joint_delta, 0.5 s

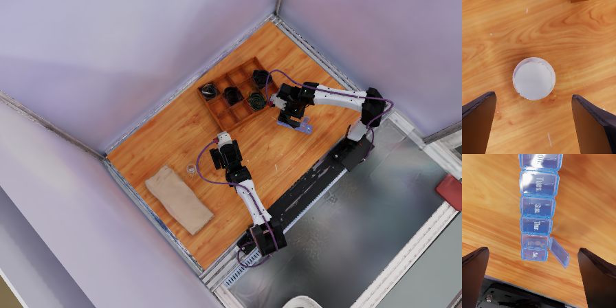R joints 25 95 72 -60 -4 -7, 258 -179 98, 8 11 -99, 52 -85 -5, 80. L joints -20 79 52 -17 -1 0, 344 181 127, 67 -24 -70, -33 -94 0, 63. Camera 90 399 1467, 17 -17 -97, -68 -73 1

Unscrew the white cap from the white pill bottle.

R500500500500500500499 L501554499549498497498
